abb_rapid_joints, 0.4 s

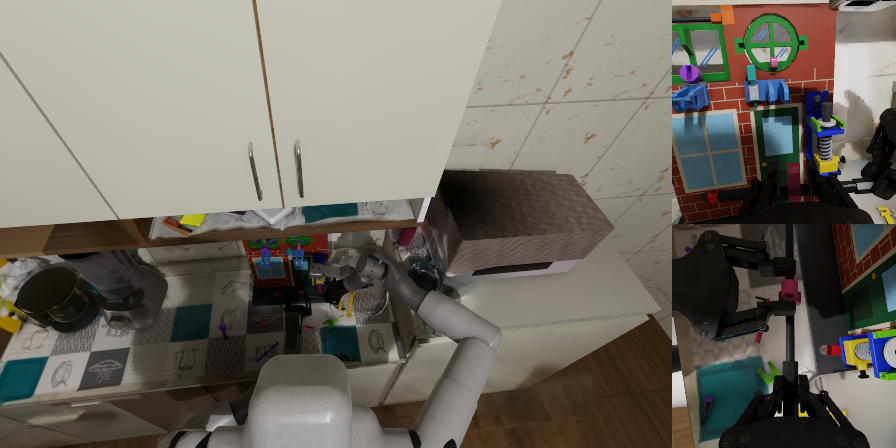R joints 83 37 -89 -87 40 40 50, 473 -26 174, 10 51 -85, 99 -8 7, 15. L joints -8 28 56 -110 -19 -3 54, 472 61 195, 99 -8 10, -8 -100 1, 27. Camera -78 -32 1231, 63 -2 -77, -1 -100 2
T_ROB_R: MoveAbsJ [83.3,37.1,-88.6,-86.9,39.9,40.1,49.6], vmax, fine, tool0;
T_ROB_R: g_MoveTo 14.9;
T_ROB_L: MoveAbsJ [-8.5,27.6,55.9,-109.8,-18.6,-3.4,54.0], vmax, fine, tool0;
T_ROB_L: g_MoveTo 27.5;

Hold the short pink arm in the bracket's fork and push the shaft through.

T_ROB_R: MoveAbsJ [83.3,37.2,-88.6,-87.0,39.9,40.1,49.6], vmax, fine, tool0;
T_ROB_R: g_MoveTo 0.0;
T_ROB_L: MoveAbsJ [-9.3,27.1,55.5,-109.1,-19.3,-3.1,53.6], vmax, fine, tool0;
T_ROB_L: g_MoveTo 0.0;
